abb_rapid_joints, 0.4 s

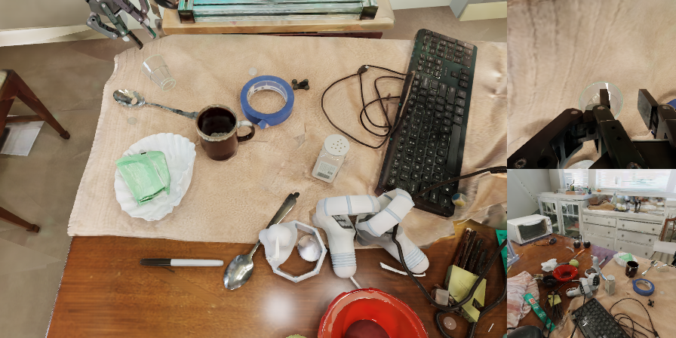R joints -35 15 -27 -139 41 121 -109, 262 -283 77, 26 53 -81, -31 83 45, 33. Camera 816 -60 556, -46 0 -89, 1 100 0
MoveAbsJ [-34.8,14.7,-27.3,-139.1,41.4,120.6,-108.8], vmax, fine, tool0;
g_MoveTo 33.1;

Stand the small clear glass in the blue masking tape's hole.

MoveAbsJ [-35.2,15.2,-27.2,-137.9,44.2,117.7,-111.2], vmax, fine, tool0;
g_MoveTo 34.1;
